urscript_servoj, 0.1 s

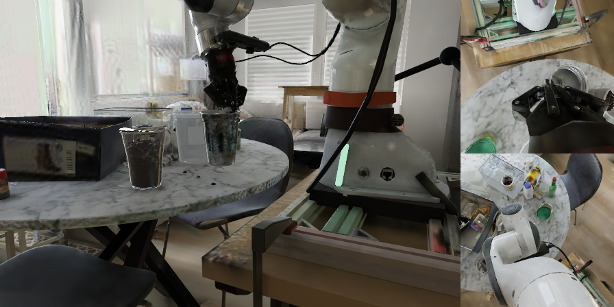R joints -6 -9 -8 -154 5 122 -3, 287 -48 134, -38 18 -91, 26 96 8, 6. Camera -101 656 208, 48 -85 -20, -87 -49 0
servoj([-0.0978, -0.1572, -0.1355, -2.6929, 0.0838, 2.1284, -0.0512])
rq_move(236)

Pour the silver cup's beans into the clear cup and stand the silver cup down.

servoj([-0.1056, -0.1037, -0.1561, -2.6914, 0.1162, 2.1739, -0.1061])
rq_move(238)
